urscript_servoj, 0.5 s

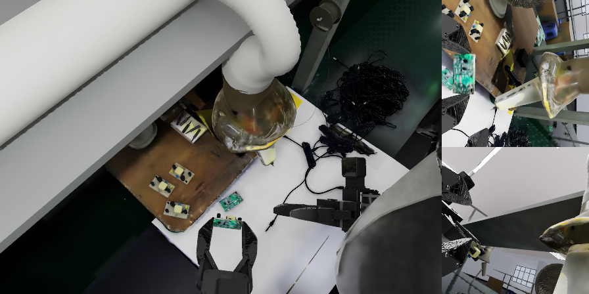R joints -14 -36 107 -103 -101 -66 51, 188 42 219, 59 68 44, 52 9 -85, 49. L joints 107 80 46 -141 32 -14 10, 259 133 198, 58 -71 -40, -80 -60 -8, 57. Camera 191 226 855, 27 -29 -92, -73 -69 0
servoj([-0.2359, -0.6336, 1.8753, -1.7951, -1.7646, -1.1472, 0.8912]) # right
rq_move(120) # right
servoj([1.8658, 1.4021, 0.8033, -2.4524, 0.5642, -0.2418, 0.1745]) # left
rq_move(97) # left

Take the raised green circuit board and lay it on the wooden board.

rq_move(118) # right
servoj([1.8647, 1.6625, 0.7268, -2.0166, 0.1274, -0.8500, 0.3996]) # left
rq_move(209) # left
